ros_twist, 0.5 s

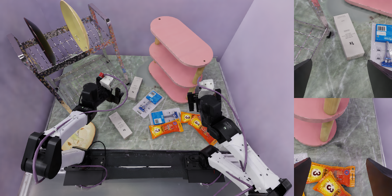R 251 -275 243, 93 -14 -34, -4 -96 28, 87. L 351 160 169, 80 -53 -28, -55 -83 -1, 87. Camera -172 13 941, 52 -2 -85, -1 -100 2

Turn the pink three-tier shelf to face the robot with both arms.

right_twist: {linear: {x: 0.048, y: 0.050, z: -0.011}, angular: {x: 0.09, y: -0.44, z: -0.26}}
right_gripper: {position: 0.087}
left_twist: {linear: {x: 0.073, y: -0.076, z: 0.001}, angular: {x: 0.45, y: -0.49, z: -0.27}}
left_gripper: {position: 0.087}
